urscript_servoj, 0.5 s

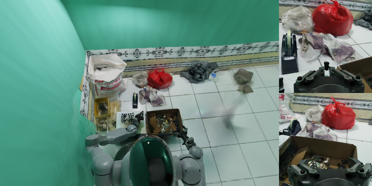R joints -106 76 55 116 9 -13 -32, 315 -324 255, 80 24 -55, 29 -96 2, 97. L joints 29 -61 55 -81 -69 -8 -31, 507 -17 141, 75 -37 -55, -32 -93 19, 10. Camera 46 35 1534, 44 -2 -90, -4 -100 0
servoj([-1.8557, 1.3274, 0.9637, 2.0189, 0.1568, -0.2338, -0.5654]) # right
rq_move(0) # right
servoj([0.5069, -1.0620, 0.9621, -1.4053, -1.2070, -0.1472, -0.5472]) # left
rq_move(228) # left

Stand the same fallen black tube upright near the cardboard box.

servoj([0.5253, -1.0765, 1.0467, -1.2470, -0.9302, -0.3466, -0.4467]) # left
rq_move(238) # left
